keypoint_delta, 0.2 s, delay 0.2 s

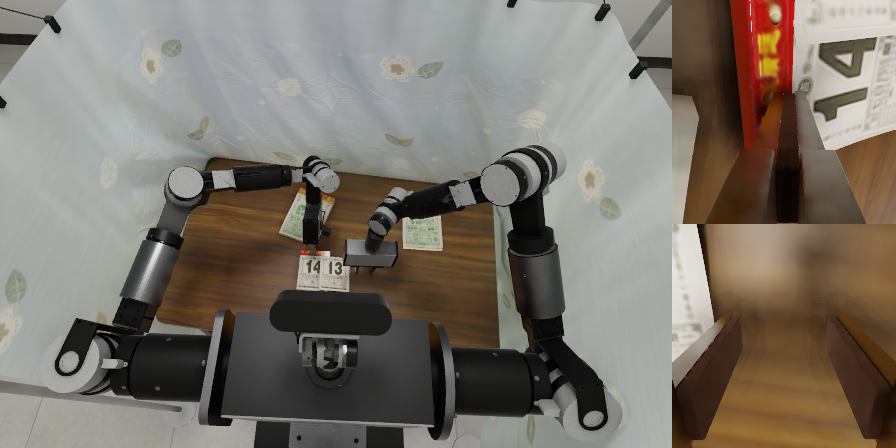R 94 1143 427, -6 100 -2, 100 6 -1, 37. L -62 1149 490, -3 88 -48, -6 -48 -88, 0. Camera 1182, 1 89 45, 100 -1 0

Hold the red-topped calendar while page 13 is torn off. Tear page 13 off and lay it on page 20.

R489500489490497509490502509 L500500500
